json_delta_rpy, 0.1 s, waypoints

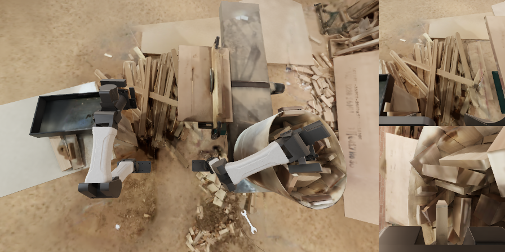R 104 -563 379, -25 -78 -58, -12 62 -78, 13. L 340 222 222, 73 -1 -68, 0 -100 1, 73. Camera 51 -23 972, 20 -9 -97, -2 -100 9

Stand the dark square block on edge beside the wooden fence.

{"right": {"position": {"x": 12.0, "y": 39.7, "z": 59.6}, "rotation": {"roll": -9.1, "pitch": 3.5, "yaw": 14.4}, "grip": 0.00}, "left": {"position": {"x": -0.2, "y": 0.0, "z": -0.5}, "rotation": {"roll": 0.0, "pitch": 0.1, "yaw": 0.0}}}
